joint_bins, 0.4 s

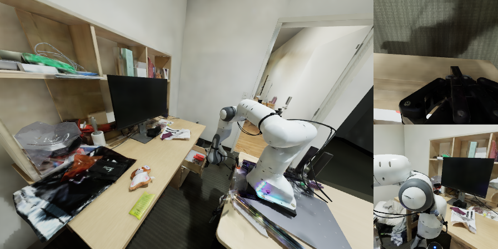R joints -37 80 0 -110 -9 200 -37, 378 -264 -293, 14 -6 -99, -17 98 -8, 0. Camera 180 600 554, 46 -79 -42, -83 -54 12

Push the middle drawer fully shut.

123 144 142 152 119 142 126 0
